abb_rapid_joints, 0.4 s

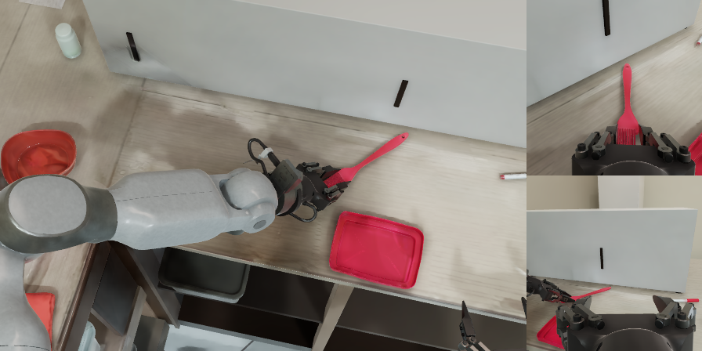R joints 67 -56 -103 136 51 -24 -16, 416 -333 203, 93 26 -26, 27 -96 0, 89. L joints 151 74 -84 -74 -107 5 -12, 660 -87 13, 58 -53 -62, -67 -74 0, 32. Camera 121 -44 1170, 40 8 -91, 21 -98 0
T_ROB_R: MoveAbsJ [66.7,-55.6,-102.8,136.1,51.3,-24.2,-16.2], vmax, fine, tool0;
T_ROB_R: g_MoveTo 89.4;
T_ROB_L: MoveAbsJ [150.7,73.7,-83.6,-74.3,-106.8,4.9,-11.6], vmax, fine, tool0;
T_ROB_L: g_MoveTo 31.7;

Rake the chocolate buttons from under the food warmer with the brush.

T_ROB_L: MoveAbsJ [153.2,81.4,-84.5,-58.1,-107.7,9.2,-4.2], vmax, fine, tool0;
T_ROB_L: g_MoveTo 0.0;
